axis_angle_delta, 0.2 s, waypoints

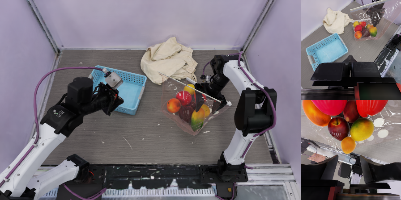R 259 -240 128, -18 30 -94, 2 -95 -31, 78. L 223 122 274, 59 -68 -44, -76 -65 0, 0. Camera -181 16 943, 52 -1 -86, -1 -100 0

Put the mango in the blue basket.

right position: 0.0 1.5 -3.3; rotation: -0.86 -0.38 -0.33 0.3; gripper: 7.9
left position: 0.0 0.0 0.0; rotation: 0.15 -0.95 -0.28 0.2
